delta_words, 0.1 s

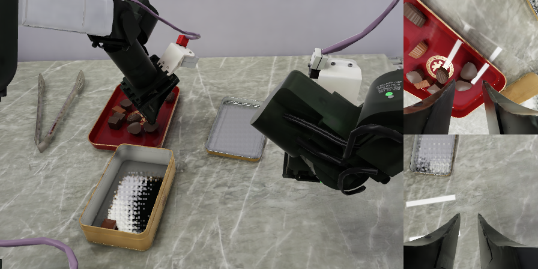R 151 377 352, 13 58 81, 99 -1 -15, 27. L -123 454 567, 29 92 25, 55 5 -83, 46. Camera 516, -1 68 73, 100 2 0

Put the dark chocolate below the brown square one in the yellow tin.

R right 0 tipaway 0 close 1 L left 1 up 3 cw 1 tipright 1 close 1
